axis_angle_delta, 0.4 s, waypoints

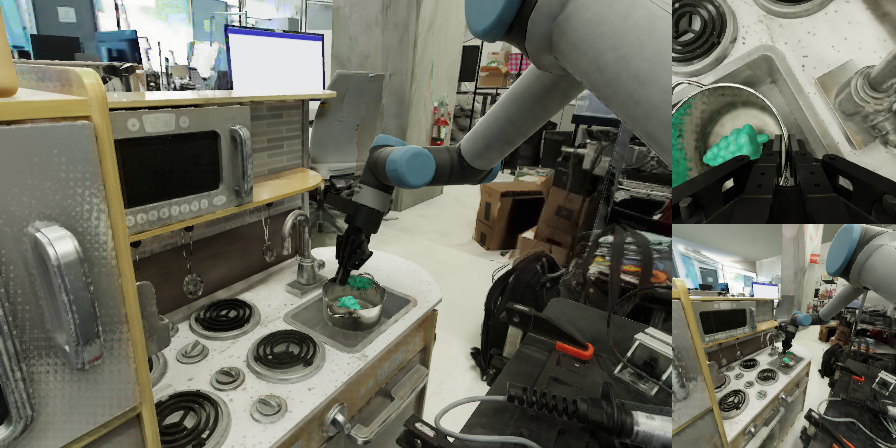R 733 -204 58, 6 41 -91, 91 -40 -12, 6. Camera 225 394 466, 62 -70 -35, -74 -67 3

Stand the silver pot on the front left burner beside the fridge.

position: -0.8 0.0 2.6; rotation: -0.65 -0.76 -0.06 0.1; gripper: 0.0
